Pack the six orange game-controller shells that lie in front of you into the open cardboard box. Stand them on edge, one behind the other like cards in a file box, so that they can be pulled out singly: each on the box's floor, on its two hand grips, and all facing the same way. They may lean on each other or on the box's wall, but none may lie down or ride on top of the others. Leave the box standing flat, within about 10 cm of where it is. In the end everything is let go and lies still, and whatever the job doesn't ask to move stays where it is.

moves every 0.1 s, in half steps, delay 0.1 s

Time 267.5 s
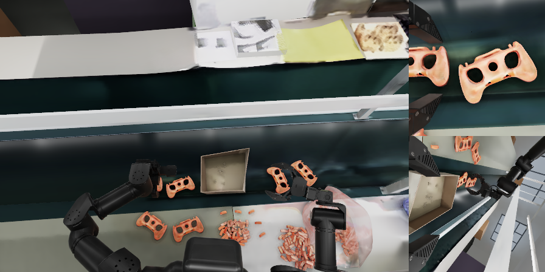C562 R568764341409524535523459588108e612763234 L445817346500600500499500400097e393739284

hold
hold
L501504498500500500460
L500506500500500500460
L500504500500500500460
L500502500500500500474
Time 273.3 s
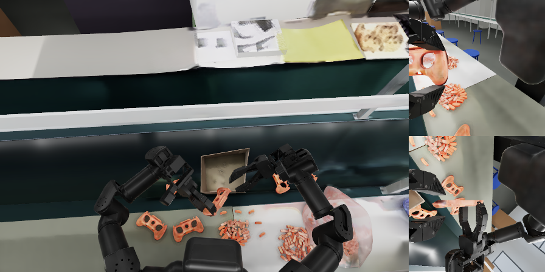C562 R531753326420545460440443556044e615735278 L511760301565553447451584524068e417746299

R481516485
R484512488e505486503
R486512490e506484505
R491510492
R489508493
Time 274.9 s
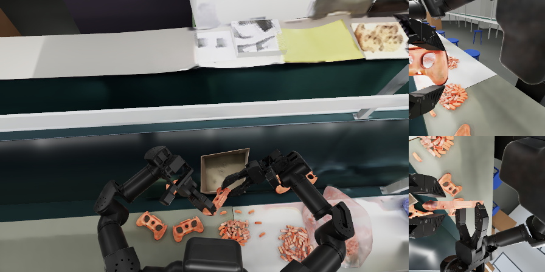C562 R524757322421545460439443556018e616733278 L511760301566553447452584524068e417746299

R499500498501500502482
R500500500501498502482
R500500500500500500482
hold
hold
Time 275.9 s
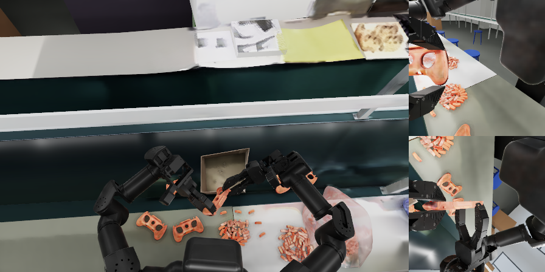C562 R524757322420545460440443556018e617733277 L511760301566553447452584524085e417745300

R532532503499510496490 L458480527506506505512
R534536529495518491490 L466510519518510511500
R523528554493524490490 L482546501526516517500
R515522564493526490490 L490554486528522517500
R515520564495526489490 L492554486528522517500e512472519
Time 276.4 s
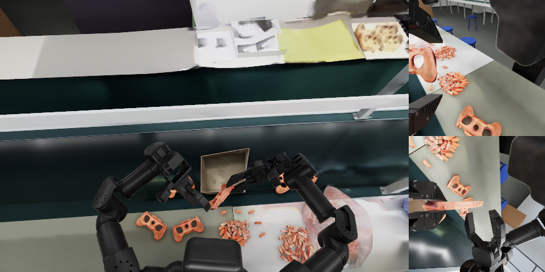C562 R530764330418549471446450567018e618733276 L504765304553568450447573543098e417740303

R515520564495526489490 L492554486528522517500e510468520
R517520564495524489490 L486554490529522518500
R517520564495524489490 L489554485527522519500
R514520565495526489490 L491554484527522519500
R513520563495526489490 L491554484529522518500e515480514
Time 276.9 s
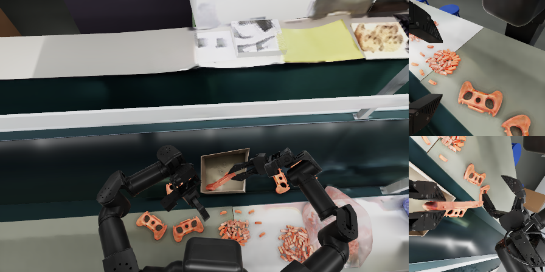C562 R533770347418556487459458581018e618731277 L501780301532587463447549569098e421736306

R513520563495524489490 L489554485528522517500e513476515
R513520563495524489490 L488552487529522518500
R513520563495524489490 L489554485527522519500
R513518557495522491490 L490550482524520516500
R508514548496518493490 L491542484519518513500e518482511
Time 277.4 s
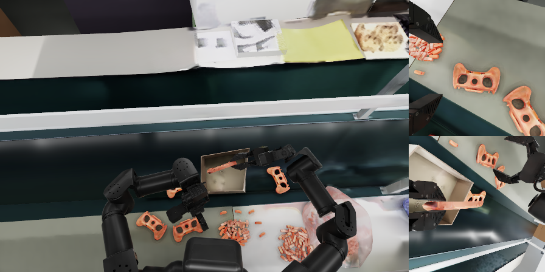C562 R536775363422563502474466590018e616730280 L499793299512598483456520587098e426734308

R508512539496514493490 L493536485514514512500e517470516
R505506522498508494490 L493516498511508507500
R504506520499508496490 L494514495508506506500
R506506519499508496490e493508504 L494518495508506506500
R504506520499508496490e493508504 L496518493508508506500e513480509
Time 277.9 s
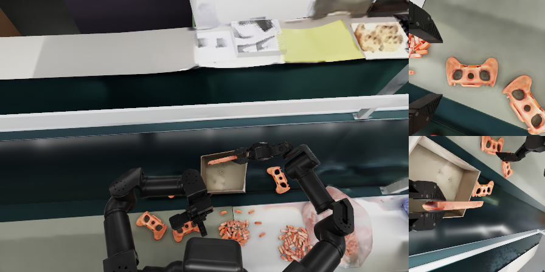C562 R538778370426567507481469593018e615730282 L498799297504600493462508592098e429732310

R501504516498506499490 L496516493506506506500e511476509
R502504512499504498490 L495510497506506506500
R504502513499506498490 L495512497506506505500
R505502515 L495510497505504503500
R502502514499504498490 L496512495505504503500
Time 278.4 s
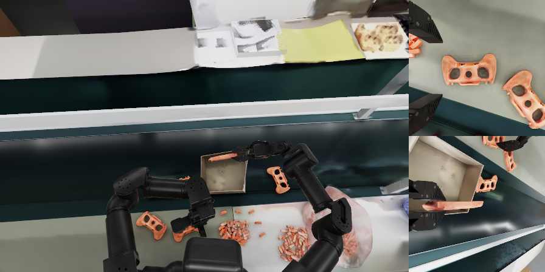C562 R539779373427568510486471594018e613730283 L497803297500600498466502594098e432729311

R503502510 L496510495e508484506
R501500504 L498504494e506482506
L497498503
hold
hold
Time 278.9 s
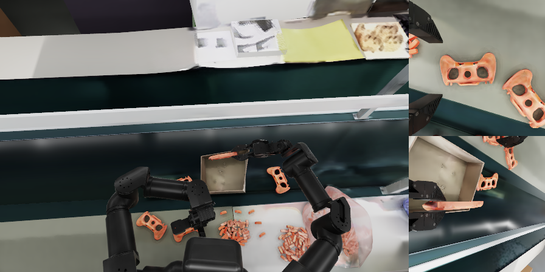C562 R539779374428568511487471595018e612731284 L497804296500600499467500594098e432729312

R502528501498500499490 L499516498
R503556503 L499530498501502502500
R500574500493502498490 L498538494
R500572500491502499490 L498534494
R500546500 L499522496
R500538500491500499490 L499518496
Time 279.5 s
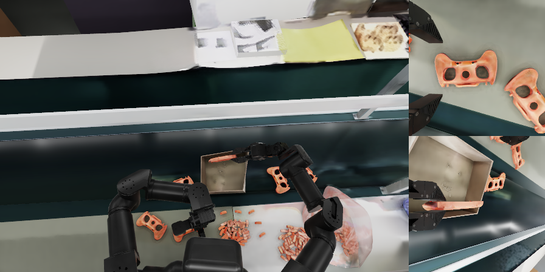C562 R539792376428569509487474596018e607735286 L497811296499600500468500595098e433733311

R501536502491500497490 L499520498
R497534503491500499490 L499518498
R499524504494500500490 L499514498
R501518504496500499490 L501510498
R500510506 L501512498
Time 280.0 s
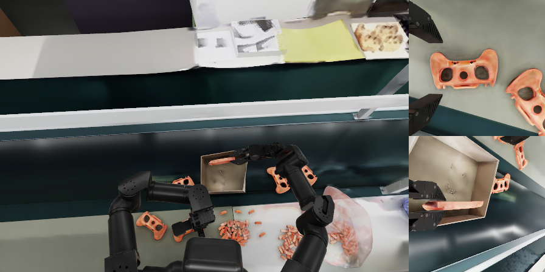C562 R539800376429571504487481597018e601737290 L497814296499600500468500595098e433735310

R499506511498500499490 L502514499
R497506511 L500514500
R498504513 L500512500
R500504513498500499490 L502512499
R499502511 L502510499
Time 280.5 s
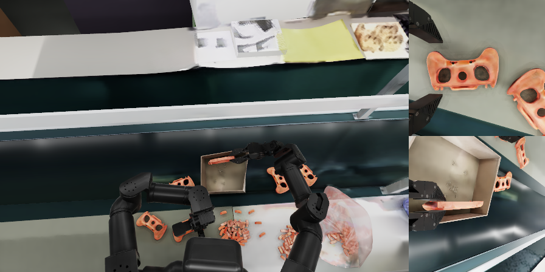C562 R539802379430571502486483598018e596737292 L497818296499600500468499595098e434737309

R497500505 L501506498
hold
hold
hold
hold
R502500499500500500514 L500500500500500500460
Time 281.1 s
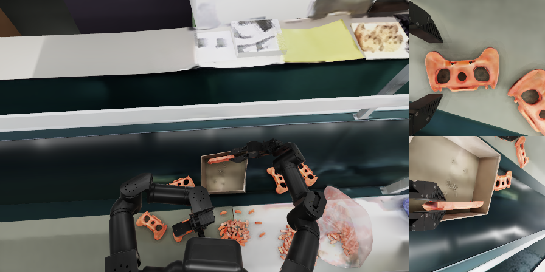C562 R538801379430571502486483598018e594736294 L497819296499600500468500595098e434738309

R502500501500500500508 L500502500500500500460
R511490501500500500506 L500500500500500500460
R518482499 L500500500500500500474
R528458502501500504500 L499496502502500499482
R532440503504500505500 L498494501500500500482
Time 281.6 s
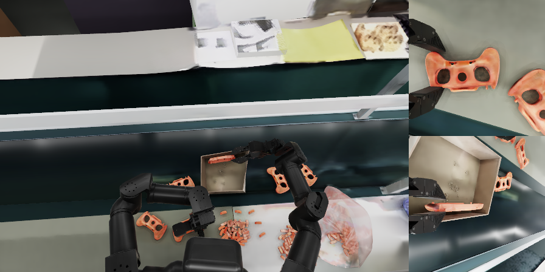C562 R541798379430571502486484598025e598735292 L497818296499600500468500595068e434737309

R527428506514500504500 L499482502500500500482
R520434502520500504500 L499474502
R510456499516500504500 L499480504
R503486497 L499476502
L498468501
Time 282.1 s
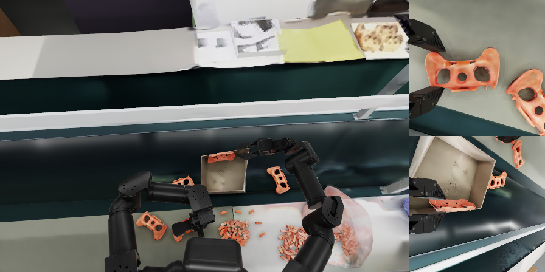C562 R546786379428569510487473595025e607732288 L497813296499600499468500595068e433735310

L499470502
L499476502
L499480502
L499484502
L499486502
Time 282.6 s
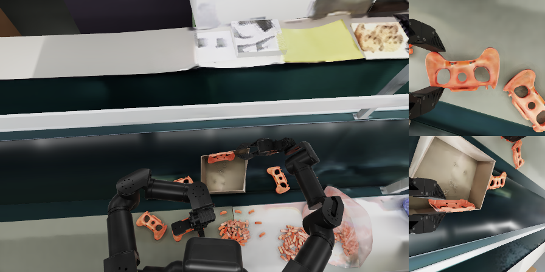C562 R546786379428569510487473595025e607732288 L497807296499600500468500595068e433730311

L496488501
L496488501
L498488501
L499492502e502482506
L499496502e501484504
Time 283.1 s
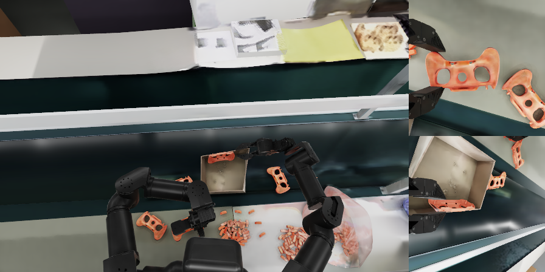C562 R546786379428569510487473595025e607732288 L497804296499600499468500595068e433728312

hold
hold
hold
hold
R500492487504500501518 L502492506497484505490
R501482477510500499518 L504484513496468507490
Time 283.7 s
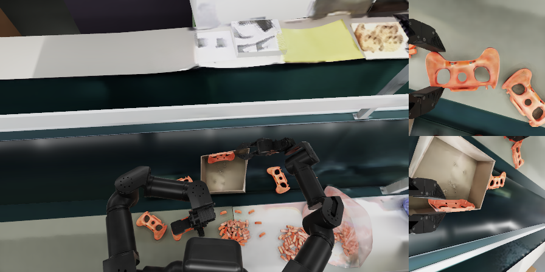C562 R545785379427568511487471595029e609732286 L497803296498600498464501593068e433726313

R505480469512498498514 L506480525496462507490
R503480468512498498505 L503480524496462507490
R503482468511500496500 L504482526496462507490
R505480467513498496500 L505482524496464507490
R503480468514498498500 L503480524497462509490e502466506
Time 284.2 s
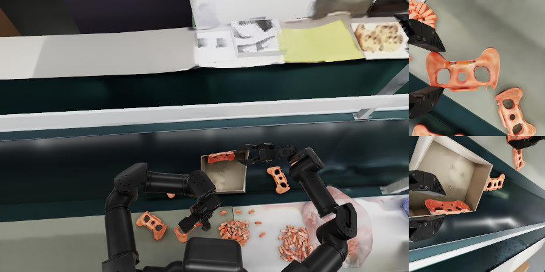C562 R545780372428567518486461591042e619730277 L499798301493599492435502576068e433721314

R503482468512500498500 L503480522495462510490e502462506
R503482468511498496500 L504480526496464507490
R503480468511498496500 L505480524496464507490
R503480468512500498500 L505480522496462507490
R505482467512500498500 L505480524496462507490
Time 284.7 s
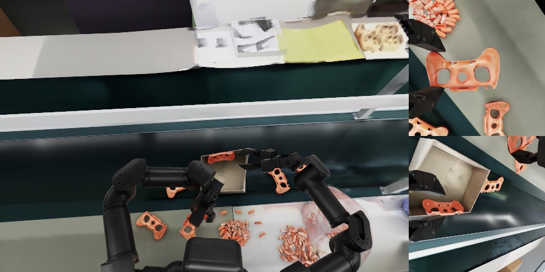C562 R545774364428565526486451586042e626726268 L500793305490598483413499549068e433715314

R503482468512498498500 L503480524494462508490e501470502
R503480468514498498500 L505478524494462508490e501466502
R503482468513500496500 L504478526497464509490
R503482468511500496500 L505480522497464509490
R501480468512498498500 L505480522496462507490
